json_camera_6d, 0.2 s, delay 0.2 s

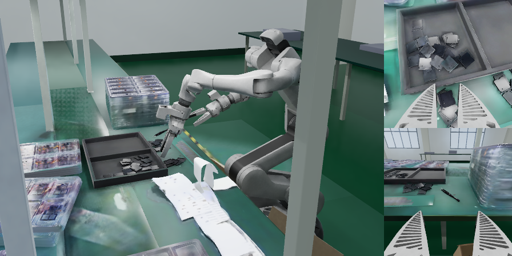R -3 -42 2270, -87 48 -14, -33 -34 88, 119. L -131 108 1837, -39 88 27, -13 -34 93, 51. Camera 794, 0 -94 -34
{"right": {"position": [-0.003, -0.042, 2.270], "rotation": [-0.377, -0.810, -0.450, -0.327, -0.338, 0.882], "gripper": 0.119}, "left": {"position": [-0.131, 0.108, 1.837], "rotation": [-0.911, -0.327, -0.252, -0.134, -0.344, 0.929], "gripper": 0.051}}

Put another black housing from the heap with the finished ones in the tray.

{"right": {"position": [-0.003, -0.042, 2.270], "rotation": [-0.377, -0.810, -0.450, -0.327, -0.338, 0.882], "gripper": 0.120}, "left": {"position": [-0.108, 0.125, 1.846], "rotation": [-0.851, -0.237, -0.468, -0.388, -0.316, 0.866], "gripper": 0.053}}
